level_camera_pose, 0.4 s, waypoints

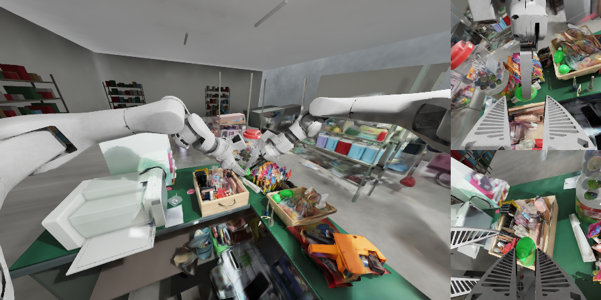R 129 352 550, -61 77 17, 73 46 51, 37. L 87 319 519, 53 66 54, 31 44 -84, 75. Base. Camera 566, 2 41 91, 100 -4 0
R532588387439577517573546551037 L522580380553566554531544416075 B500500500

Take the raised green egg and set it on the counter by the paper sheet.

R532588387439577517573546550033 L528590388553566554531544416075
